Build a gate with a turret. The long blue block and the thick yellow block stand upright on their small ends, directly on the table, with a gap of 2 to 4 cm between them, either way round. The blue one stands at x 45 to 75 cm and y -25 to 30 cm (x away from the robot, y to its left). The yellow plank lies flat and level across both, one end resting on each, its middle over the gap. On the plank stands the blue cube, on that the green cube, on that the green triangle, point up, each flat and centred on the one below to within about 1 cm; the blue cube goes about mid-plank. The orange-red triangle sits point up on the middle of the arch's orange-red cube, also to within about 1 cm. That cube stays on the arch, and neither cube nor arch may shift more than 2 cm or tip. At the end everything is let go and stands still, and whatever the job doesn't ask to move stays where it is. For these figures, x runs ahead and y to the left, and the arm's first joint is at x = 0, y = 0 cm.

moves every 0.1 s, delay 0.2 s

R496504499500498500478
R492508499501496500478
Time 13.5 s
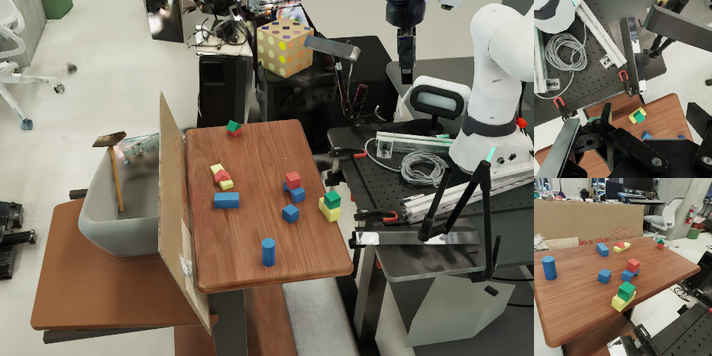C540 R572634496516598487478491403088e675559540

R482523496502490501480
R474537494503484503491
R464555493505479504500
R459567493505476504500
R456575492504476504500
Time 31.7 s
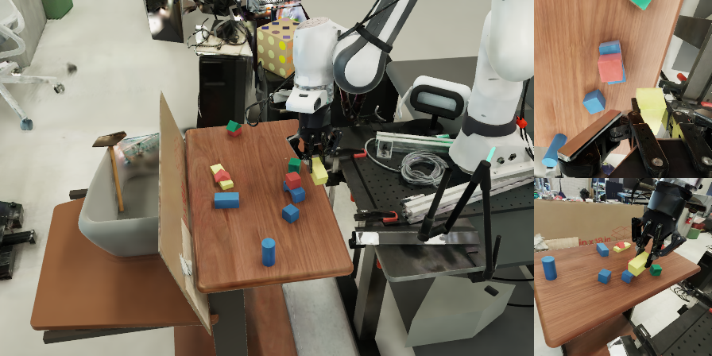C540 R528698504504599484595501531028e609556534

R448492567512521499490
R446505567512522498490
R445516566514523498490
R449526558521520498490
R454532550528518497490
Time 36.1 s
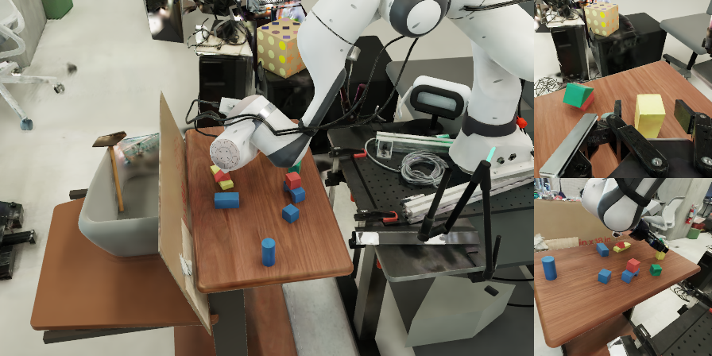C540 R496710556521546586597501476065e567598517

R470476455469530511500
R468486452466532515500
R468493452465533518500
R473499453468534521500
R477502454470534523500
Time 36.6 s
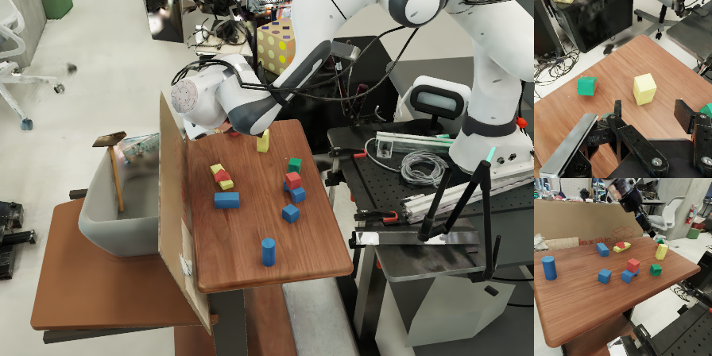C540 R487697541535572560584504446065e568594522

R478505456473534525500
R480505457476534527500
R484508462480532527500
R488509467482530526500
R494510476486525522500
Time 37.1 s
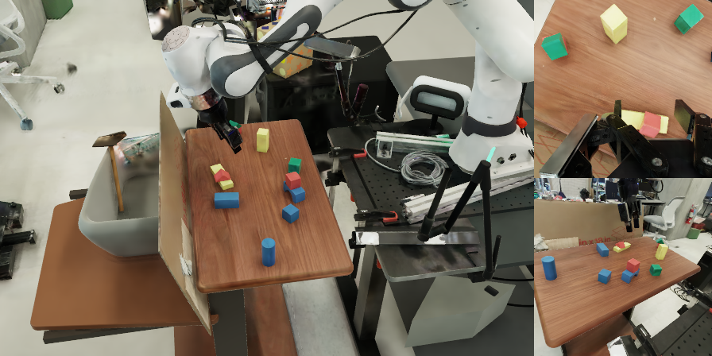C540 R475700526524595518554502416065e569591530

R497510484489521519500
R500507492493513512500
R500504497496507507500
R500499499497503504500
R500495500497502503500
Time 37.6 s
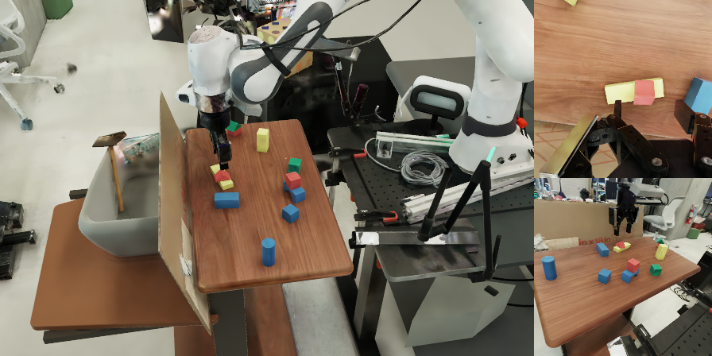C540 R470706518503600503530502405065e572585533

R500494500498502502500
R500494500498502502500
R501494500498501502500
R501494500498501502500
R501494500498501502500
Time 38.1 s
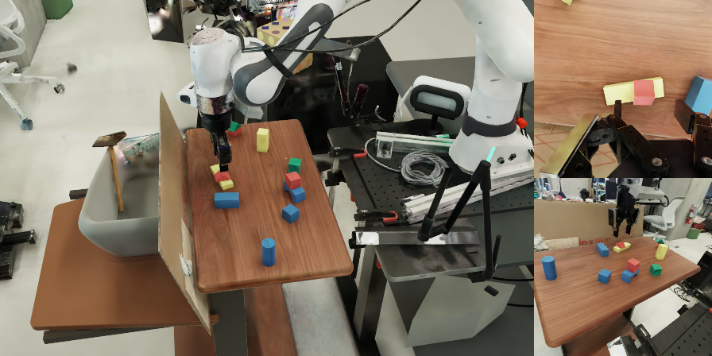C540 R470707518502600503529502404065e573584533

R502496500
R502497500
hold
hold
hold
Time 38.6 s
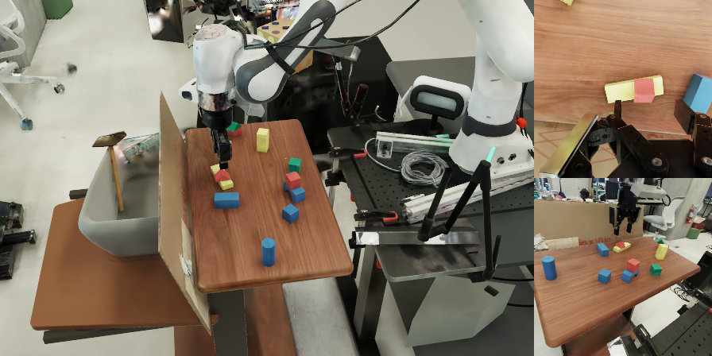C540 R470705519500600501528501404065e574583533

hold
hold
hold
hold
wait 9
R497507500
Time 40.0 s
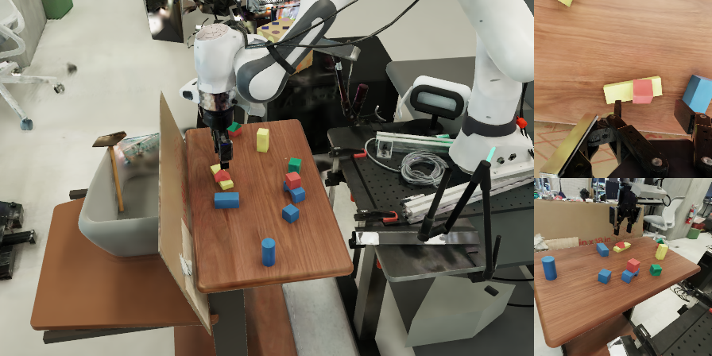C540 R470705518500600501528501404065e574583533

R495513500
R493524500
R492533500
R493534501
R494532501
R497522501
R500513501
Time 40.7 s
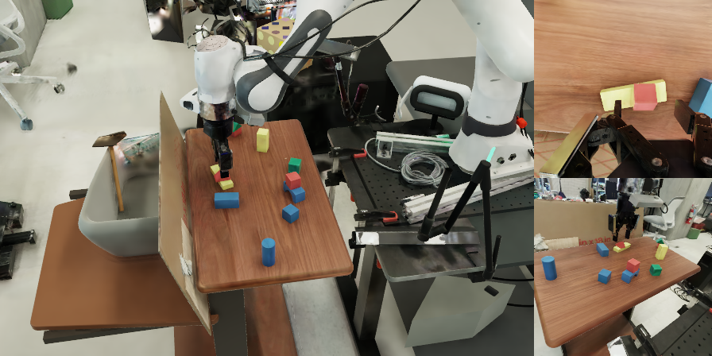C540 R470713518500600500528500404065e571586533

R500506502
R499502502
R499501502
R500501502
R500501502501500500460
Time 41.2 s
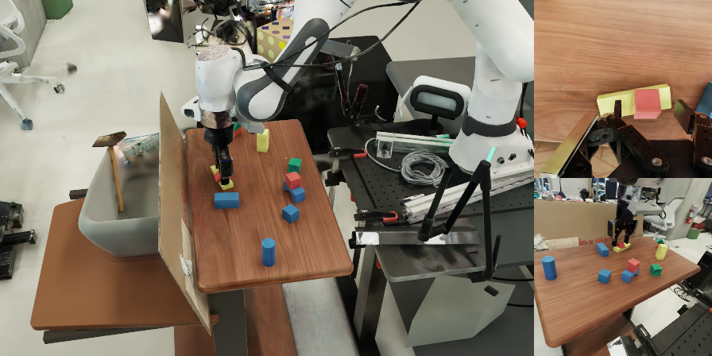C540 R470718518500600500528500404065e570589533

R500501502501500500460
R500501502501500500460
R500501502501500500460
R500501502501500500460
R500501501501500500468
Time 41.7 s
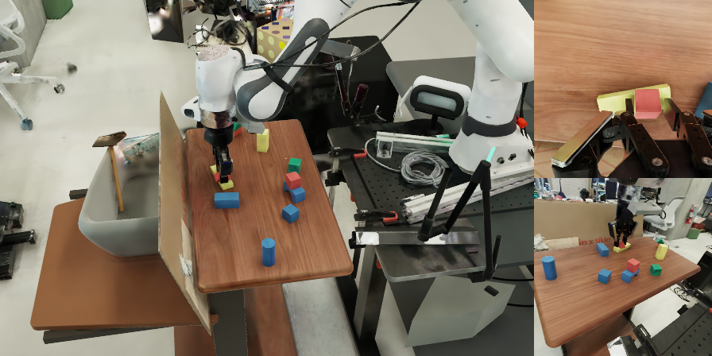C540 R470718518500600500528500404042e570589533

R500501501501500500471
R500501501501500500471
R500501501501500500471
hold
hold
hold
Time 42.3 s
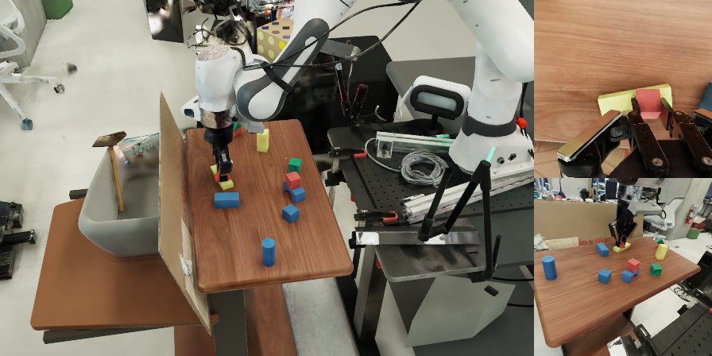C540 R470718518500600500528500404029e570589533

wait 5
R503495501
R506489501
R516472498
R527455496500501499490
R548444489
R568439483499501500490
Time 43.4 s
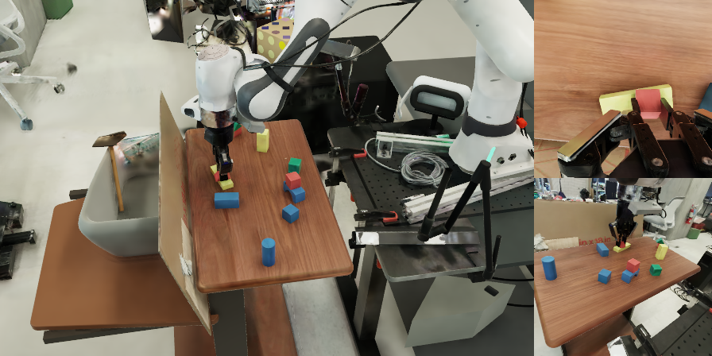C540 R470716518500600501528501404029e571587533

R585447478499499499490
R594457476499497500490
R590471478499495500490
R583481481498494501490
R569489485498493501490
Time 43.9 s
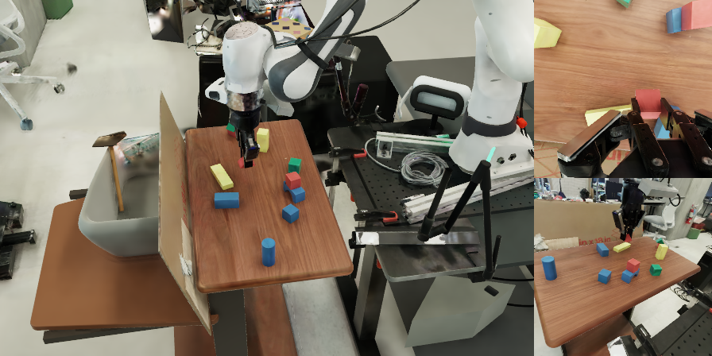C540 R486702513500600501530501405029e584572532

R558493488498493501490
R546496490498493501490
R537497491498494501490
R527500493499494501490
R519503494499495501490
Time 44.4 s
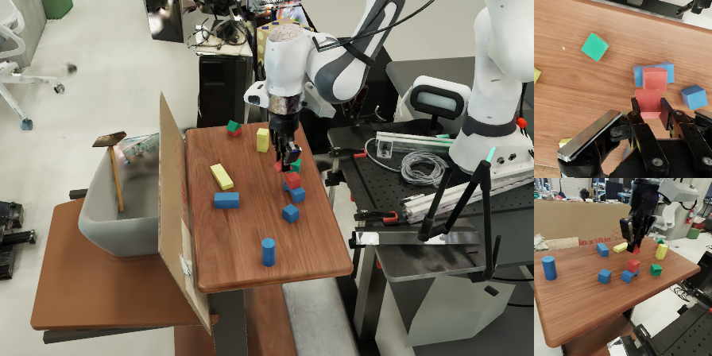C540 R510701508500600501538501407029e598562531

R512504496499496501490
R507505497499497501490
R504502499
R502500500500498500490
R501498500
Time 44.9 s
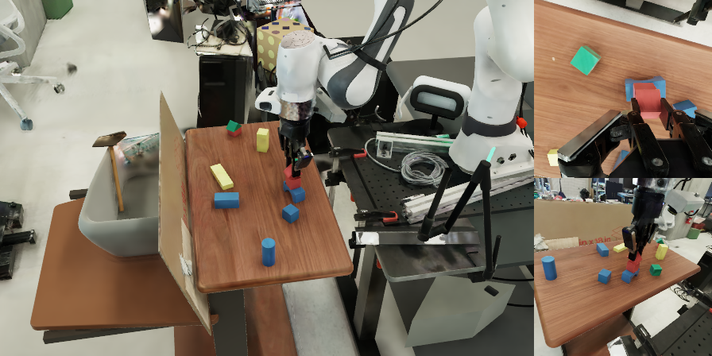C540 R515704506500600501540501409029e599561531

R501497500
R500497500
R500497500
R500497500
R500497500
R500500500
R499503499
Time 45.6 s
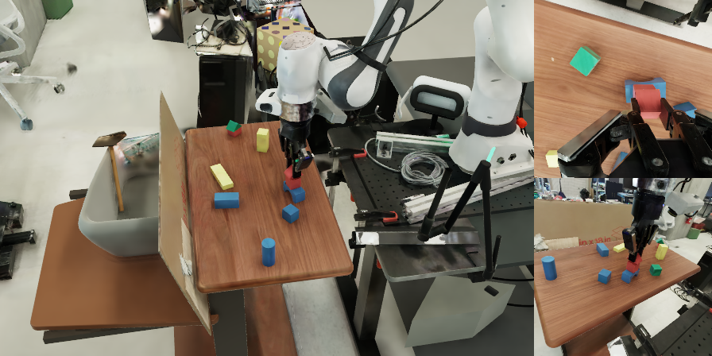C540 R516705506500600501541501409029e599561531

R499505500
R499507500
R500506500
R500505500
R500504500
R500503500
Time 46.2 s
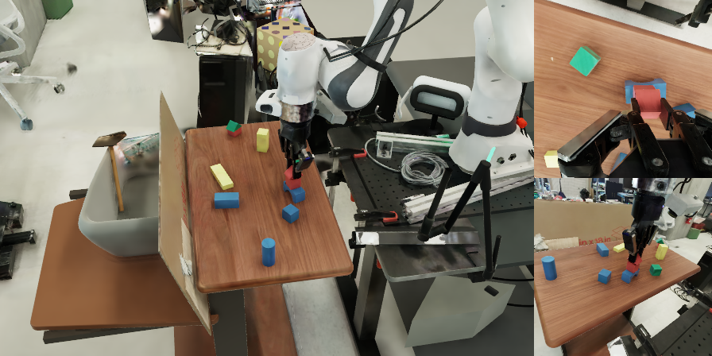C540 R516705506500600501542501409029e598561531

R500503500
R500503500
R500503500
R500503500
hold
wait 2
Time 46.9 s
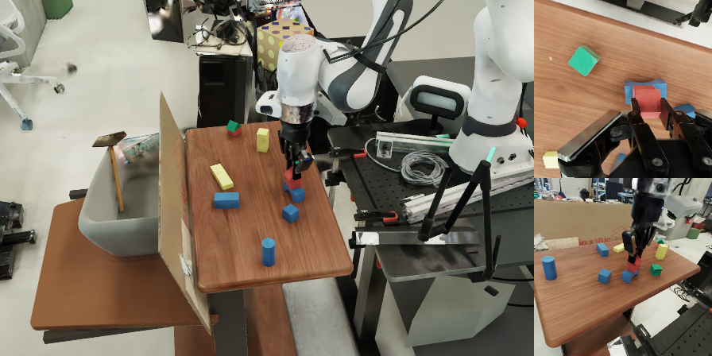C540 R516706506500600501542501409029e598562531

hold
hold
R500499501500501500537
R501499500500500500537
R501499500500500500537
R501498500500500500529
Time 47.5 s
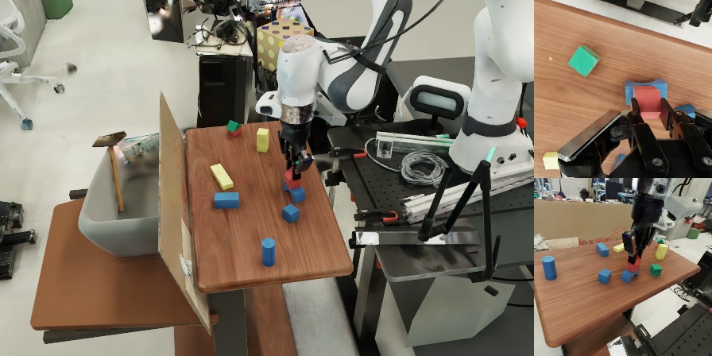C540 R516706506500600501542501409033e598562531

R502495500500500500519
R503491500500500500509
R498482498499501500500
R494473496
R471475489497508504500
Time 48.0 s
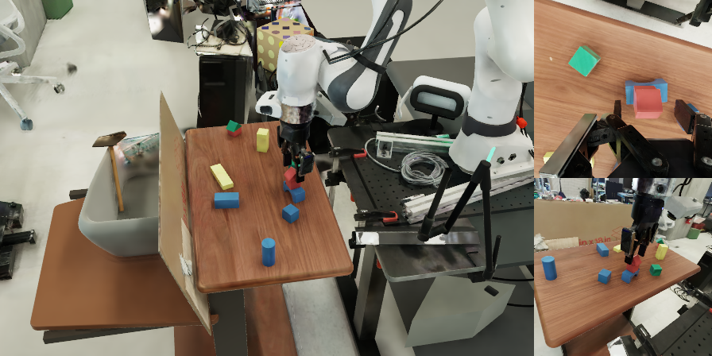C540 R516706506500600501542501409066e598562531

R451480483495514508500
R433490478494520513500
R423501475493522517500
R424515476494522518500
R429525479496521518500
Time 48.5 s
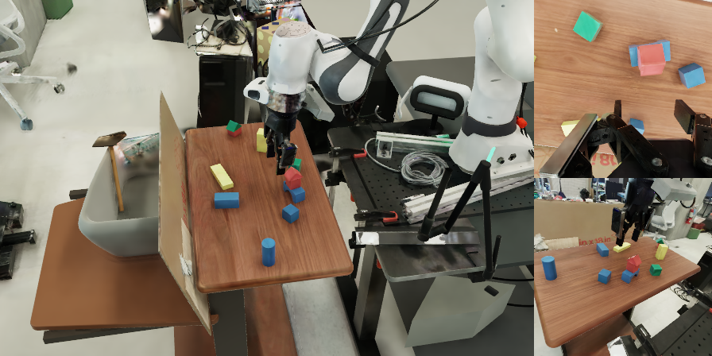C540 R501698503487599497530501405065e597562530

R444530483498518515500
R456530487499514512500
R473523490500509507500
R486515494500505504500
R492507496501503502500
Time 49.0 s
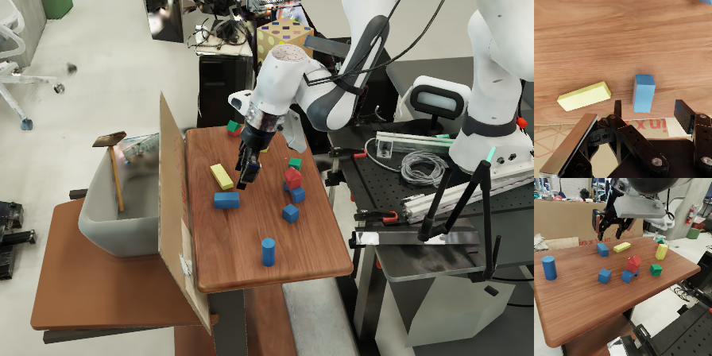C540 R481705498467594497508500400065e586571524

R494502498
R494499498
R494500498
R495500498
R496501498
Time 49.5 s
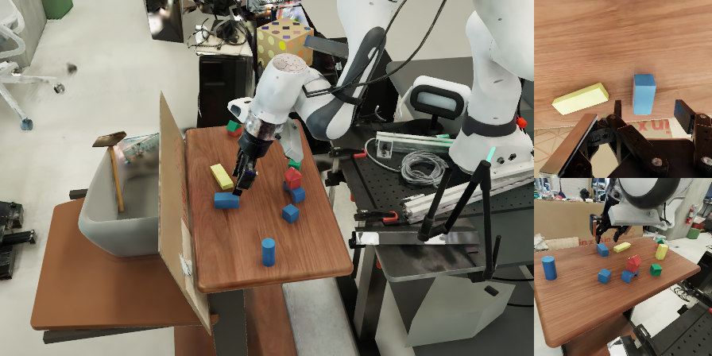C540 R480708497464593498505500400065e584574521

R497502498
R498502499
R499502501
hold
hold
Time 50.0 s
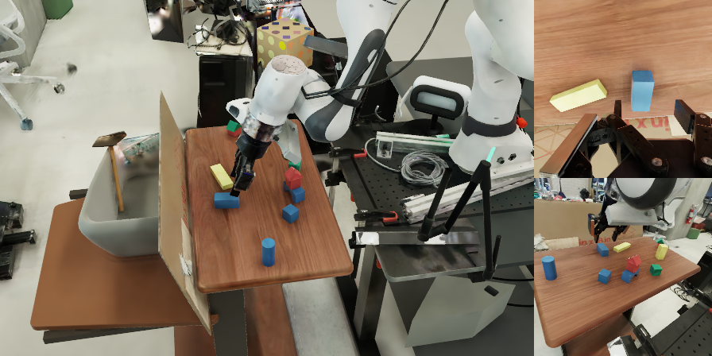C540 R479708496464593499504500400065e584574520

hold
hold
hold
hold
hold
hold
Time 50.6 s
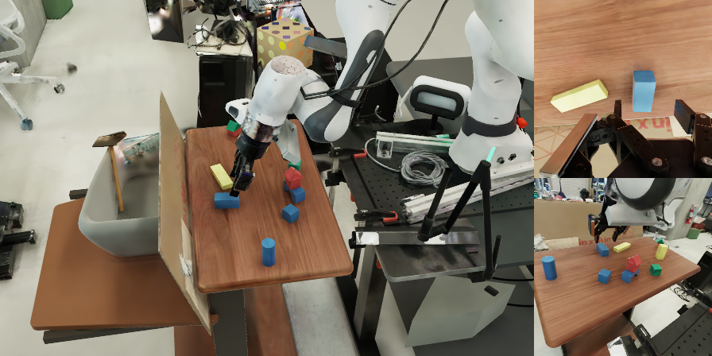C540 R478708497464593499504501400065e583574519

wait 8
R498503499
R494507498
R491516498499499500500
R487524498
R487531499
R486533500
R487530499
R487525498498499502500
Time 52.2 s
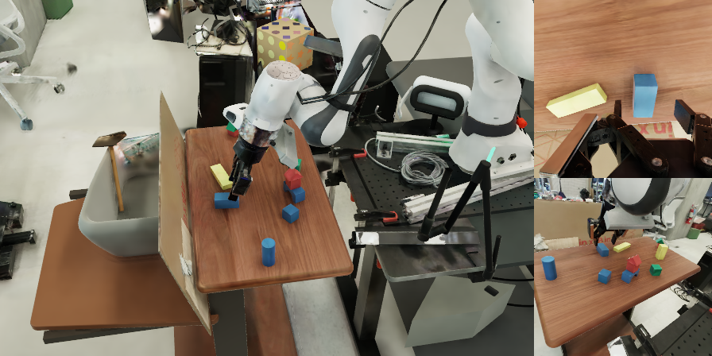C540 R477712497465594500504501400065e581577519

R492517498
R496511498499499502500
R497507499
R496505498
R496504498
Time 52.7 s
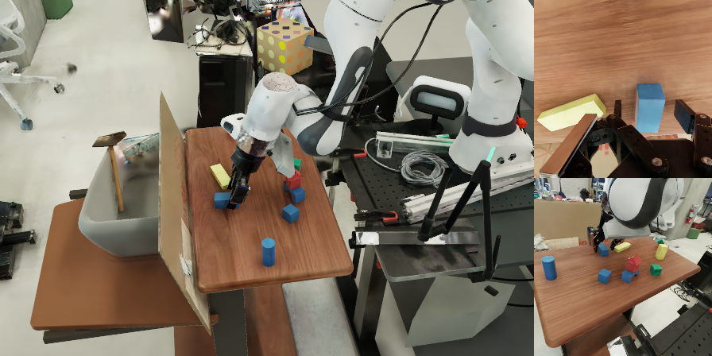C540 R476718497466594500504501400065e577582518

R496504498
R496504498
R496505498
R497505499
R498505500
R498503500500499501460
R498501501500499500460
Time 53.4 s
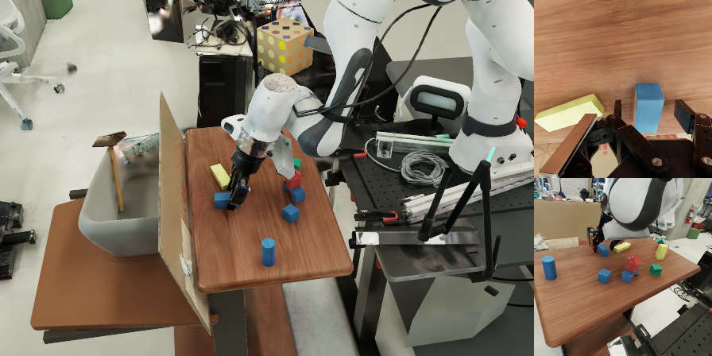C540 R476719496465594499504500400065e577582518

R498499501500500500460
R499499500500500500460
R500499501500501500460
R501500500500501500468
R501500500500500500471
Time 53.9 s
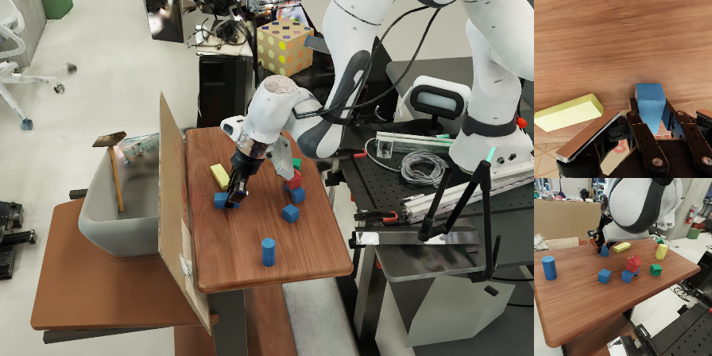C540 R475720496464593498505500400030e576583518

R502500499500500500471
R502500499500500500471
hold
hold
hold
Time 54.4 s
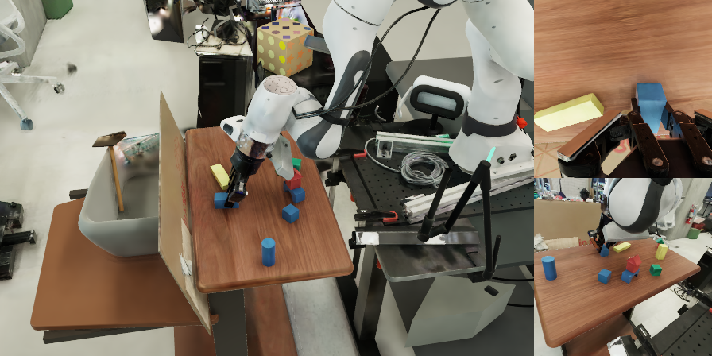C540 R475720496464593498505500400029e576583518

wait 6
R503494502
R506488504
R505478507500498495490
R504469509500495491490
R504466514501489483490
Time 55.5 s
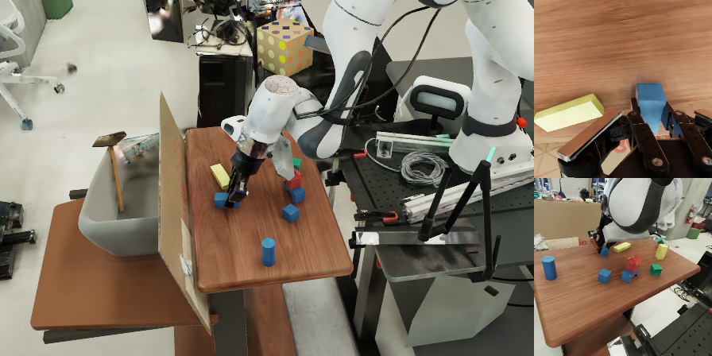C540 R475719497464593499505500400029e577582519

R503466519501484477490
R507469528503477474490
R511472535504472473490
R519476544505465479490
R526478550506461485490
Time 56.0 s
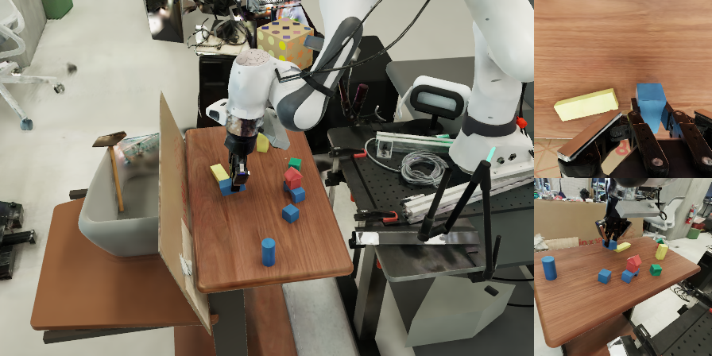C540 R479711504488599498523501403029e578578529

R524483551506459489490
R522486552507458491490
R513492548513460487490
R506496545519464484490
R501497539527469481490
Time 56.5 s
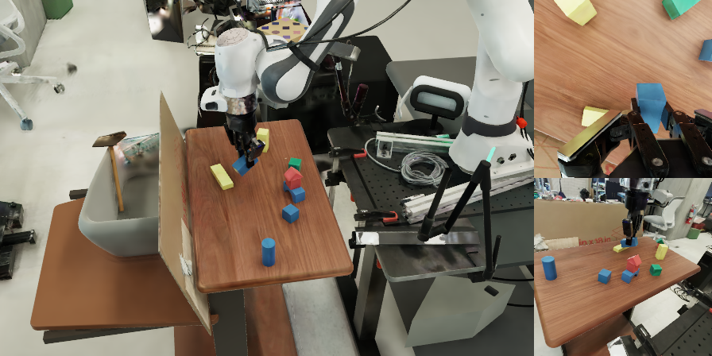C540 R487708521507600505567499425029e579576537

R495498535533474480490
R492500530538478480490
R490501526541481481490
R487501523543484484490
R485500522545485486490
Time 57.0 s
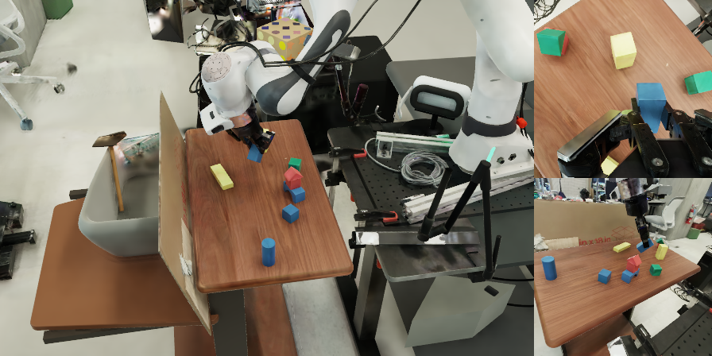C540 R493707534524587544590498455029e574583531

R484499520545487489490
R483497518545488491490
R485497513533492496490
R487498509522495499490
R489498506511499502490
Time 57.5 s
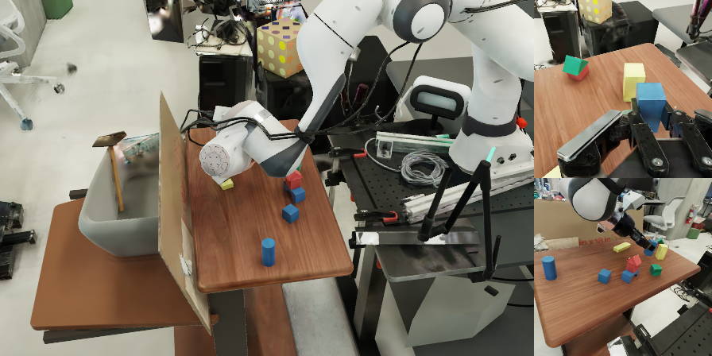C540 R495709539525551582596496473029e567600514

R491496506504501504490
R490493506502502504490
R490492505502502504490
R491492505502502504490
R492493505502502504490
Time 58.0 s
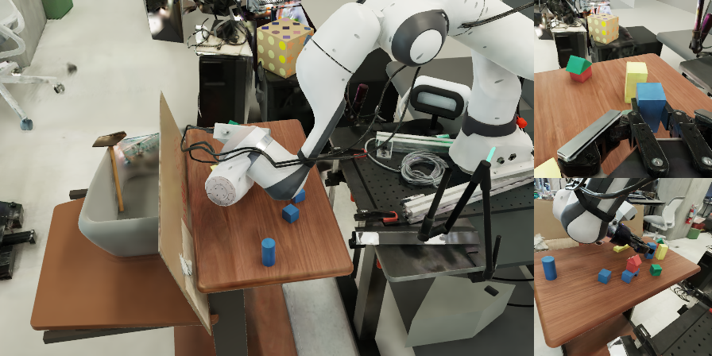C540 R495712540522537590597496478029e566609508

R492493506502502504490
R493493506502502504490
R492499505502501504490
R492506502502501503490
R495512500
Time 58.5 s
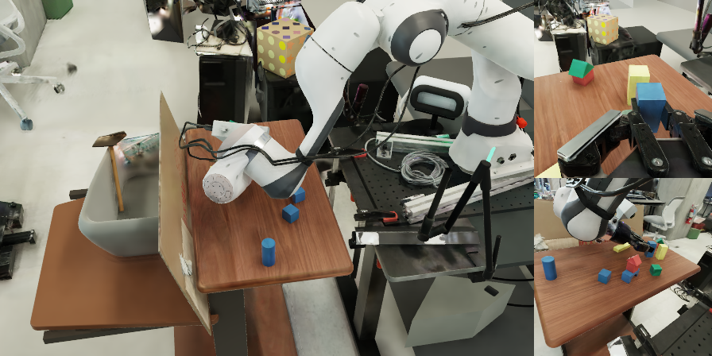C540 R494711540523537590597497477029e566609508

R496515498
R499512498
R501507499
R500503499
hold
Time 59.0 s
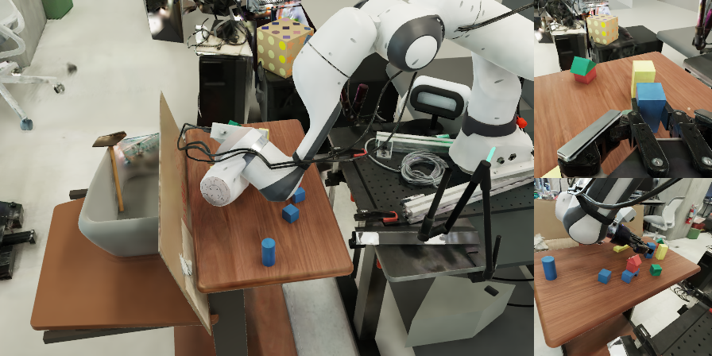C540 R493714541523537590597499476029e565612509

hold
hold
R500500499501499500537
R500501499500499500537
R500501500500500500537
R500501500500500500529
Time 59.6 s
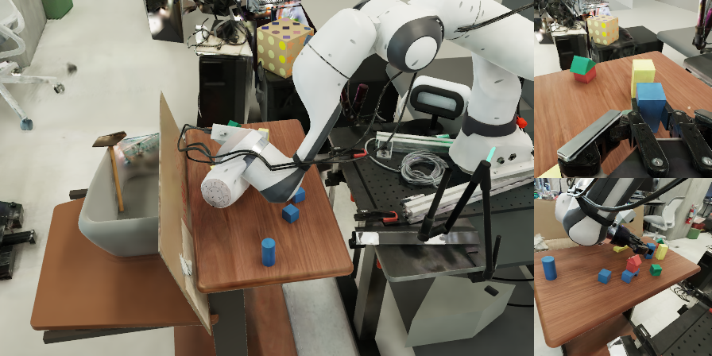C540 R493714541523536590597500476029e565613509

R502497501500500500519
R503493501500500500509
R504480500
R505468500500500499500
R501452498494496500500
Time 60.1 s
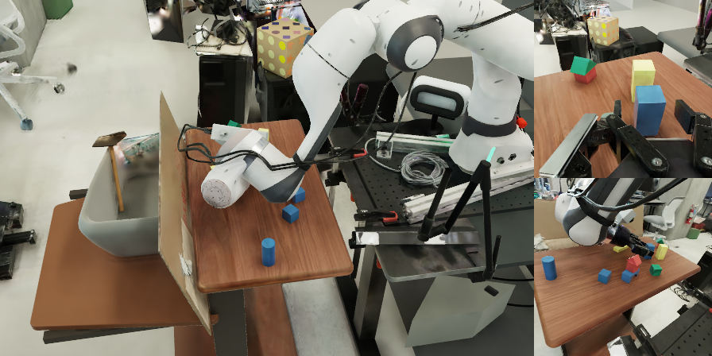C540 R493713541523536591597500476066e565612509

R499441497488492501500
R492444490477485501500
R488452485467480502500
R485469480460477501500
R485483477457475499500
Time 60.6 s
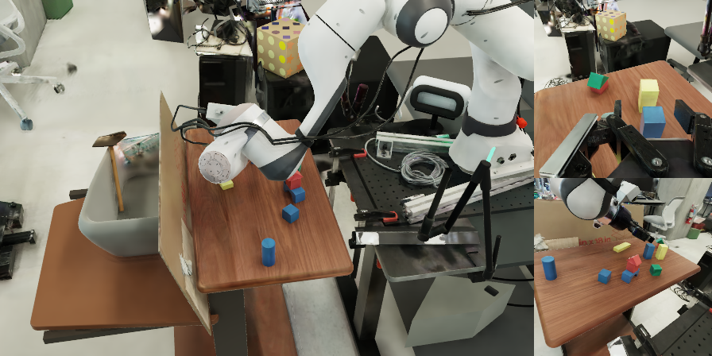C540 R488699538515546587598501482065e569599513

R486498476456475497500
R486509474457474495500
R482519473458475493500
R477526472459475492500
R479530474461477492500
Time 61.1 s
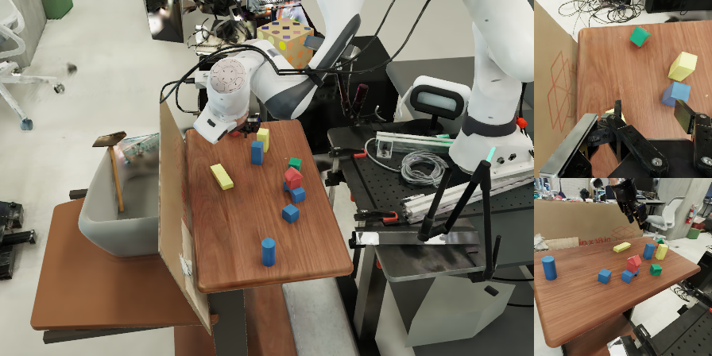C540 R476695529494585553599499512065e577579528

R479532475464479492500
R484530480470482492500
R487528482474485493500
R493521488483490496500
R497515494491493498500
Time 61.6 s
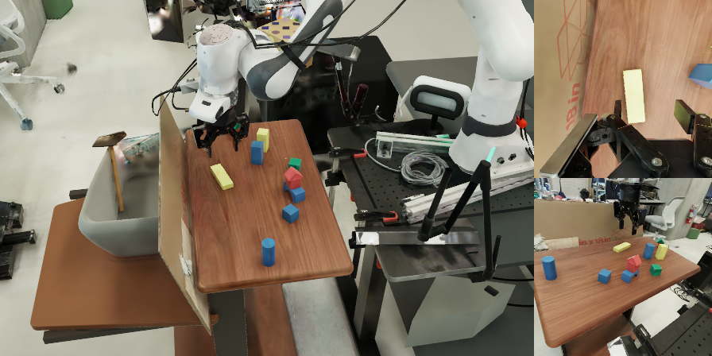C540 R470704523498599511593498537065e574583542

R499508495495496500500
R499503493497497500500
R498500492497497501500
R498500494497498501500
R499501495497498501500
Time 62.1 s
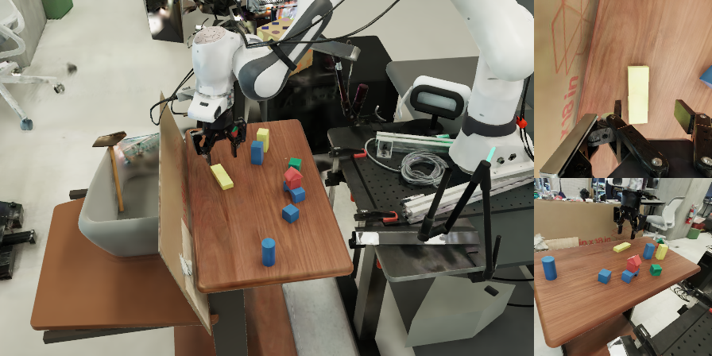C540 R470709523501600502591498542065e571587547

R499501496497498501500
R499501497
R500502499
R501502500
R501502500
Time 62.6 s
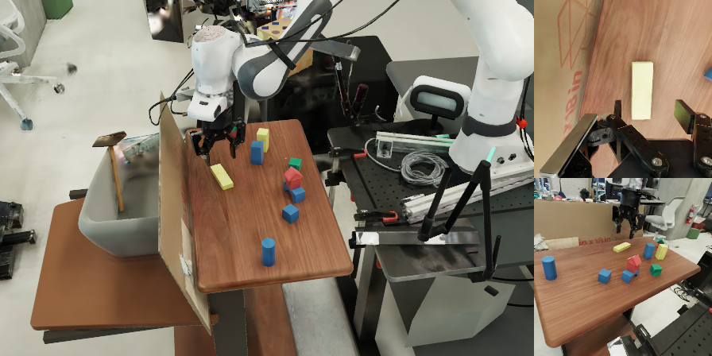C540 R469708521500600499590500543065e571587547

R502502500
hold
hold
hold
hold
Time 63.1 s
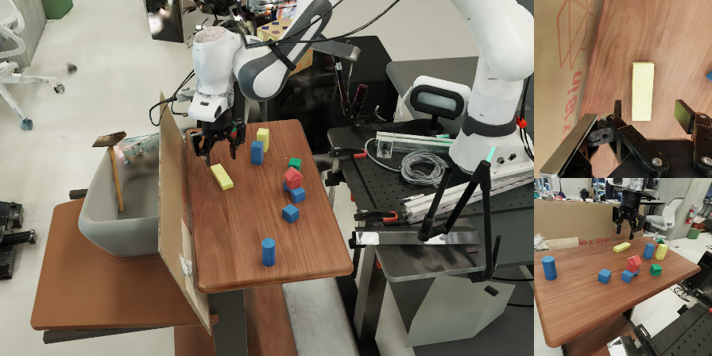C540 R469709522500600499590501544065e571587547

R500498500
R500498501
R500498501
R500498501
R500498500
R500498500
R500498500
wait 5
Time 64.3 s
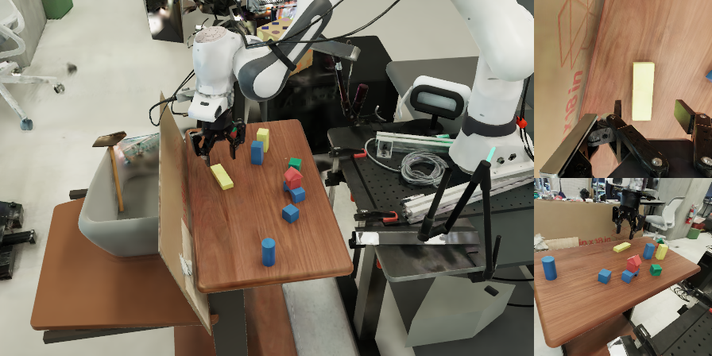C540 R469709522500600499590501544065e571587547

R499506500
R497513500
R496524500501500500500
R494534500
R493537499
R493536500
R494527500
R496518500
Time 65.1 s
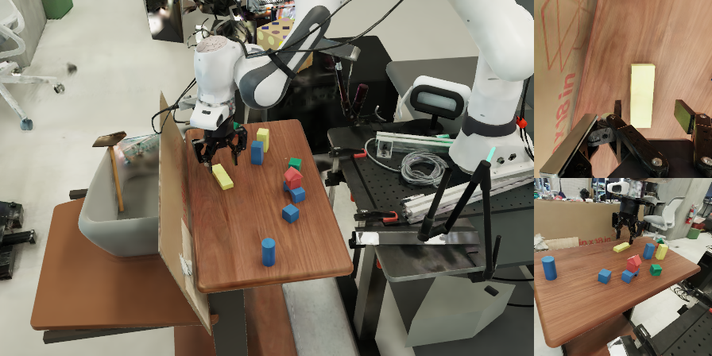C540 R470714522501600500590500544065e570589546

R495511500
R494507500
R495506500
R495506501
R495506501501500501460
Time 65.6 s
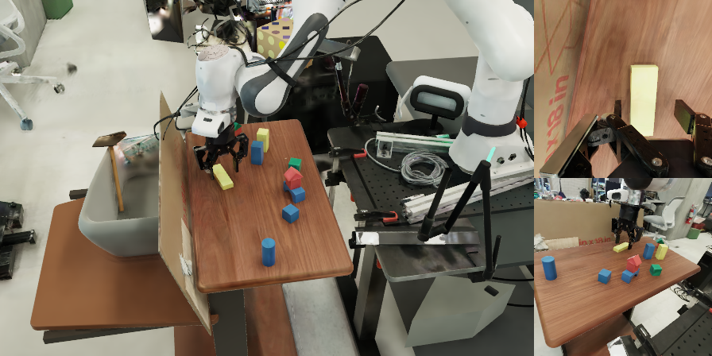C540 R471720521501600499590500544065e568592546

R495506501501500501460
R495506501501500500460
R495506500500500500460
R496504499500500500460
R497502499500500500468
